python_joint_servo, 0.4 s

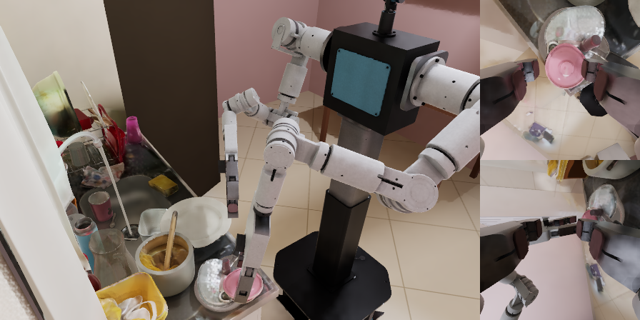R joints 114 -95 66 100 43 -57 -121, 602 31 227, 50 83 -25, -15 -20 -97, 86. L joints -148 -94 140 -63 -40 96 -10, 671 179 87, 14 -12 -98, -63 -77 0, 101. Torso joints 349. Base. Camera 1034 711 945, -46 -68 -56, -83 56 0
right.servo_j([1.988, -1.659, 1.148, 1.750, 0.756, -0.992, -2.120])
right.gripper.move(0.086)
left.servo_j([-2.583, -1.639, 2.440, -1.101, -0.691, 1.667, -0.173])
left.gripper.move(0.101)
torso.move(0.349)
base.move(0.000, 0.000, 0.000)

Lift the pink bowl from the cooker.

right.gripper.move(0.085)
left.servo_j([-2.567, -1.653, 2.454, -1.050, -0.676, 1.617, -0.146])
